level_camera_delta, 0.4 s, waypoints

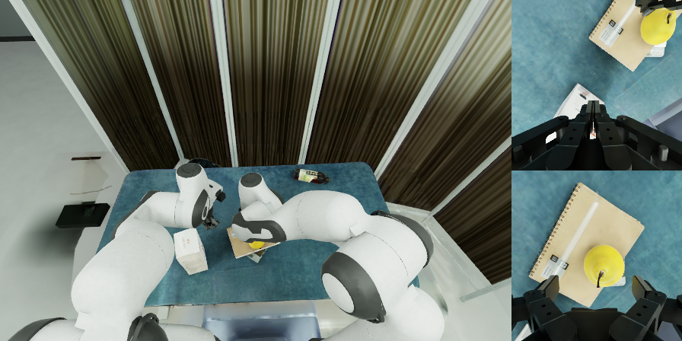R -15 948 480, 2 100 0, 78 -1 -63, 85. L -194 856 443, 0 100 -1, 83 0 -56, 1. Camera 1099, -1 77 64, 100 1 0

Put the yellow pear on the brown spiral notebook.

R506486493500498502501 L500500500500500500499
